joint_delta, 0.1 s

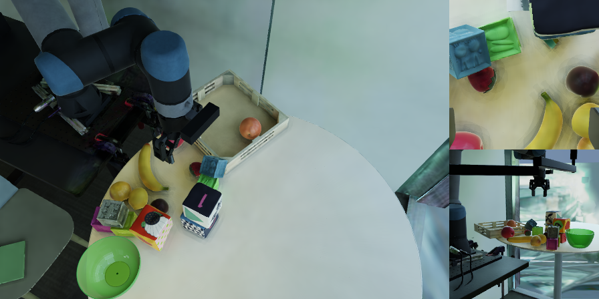R joints -210 -84 95 -102 -90 -19, 529 -146 262, 0 0 -100, -19 -98 0, 85. Camera 802 -492 924, -23 49 -84, 90 43 0

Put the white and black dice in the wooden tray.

R489597427477500422500
